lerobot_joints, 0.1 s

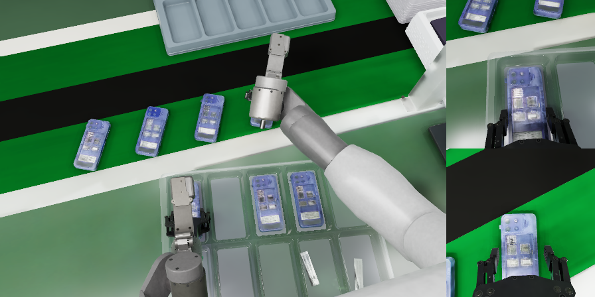R joints 42 -1 -33 -46 69 30 -61, 615 -138 32, 49 -22 -84, -41 -91 0, 65. L joints 5 26 38 -113 -51 40 47, 376 114 24, 64 -9 -76, -15 -99 0, 55. Camera 132 96 886, 40 -10 -91, -25 -97 0
{"right_j1.pos": 42.3, "right_j2.pos": -1.3, "right_j3.pos": -32.6, "right_j4.pos": -46.0, "right_j5.pos": 69.5, "right_j6.pos": 30.4, "right_j7.pos": -61.1, "right_grip.pos": 89, "left_j1.pos": 5.4, "left_j2.pos": 26.3, "left_j3.pos": 38.1, "left_j4.pos": -113.0, "left_j5.pos": -51.1, "left_j6.pos": 40.2, "left_j7.pos": 47.2, "left_grip.pos": 76}

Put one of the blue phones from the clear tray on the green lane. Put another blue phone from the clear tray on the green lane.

{"right_j1.pos": 38.5, "right_j2.pos": 0.5, "right_j3.pos": -30.9, "right_j4.pos": -57.0, "right_j5.pos": 71.6, "right_j6.pos": 33.7, "right_j7.pos": -67.8, "right_grip.pos": 89, "left_j1.pos": 5.2, "left_j2.pos": 26.4, "left_j3.pos": 36.5, "left_j4.pos": -115.8, "left_j5.pos": -52.9, "left_j6.pos": 42.9, "left_j7.pos": 48.8, "left_grip.pos": 61}
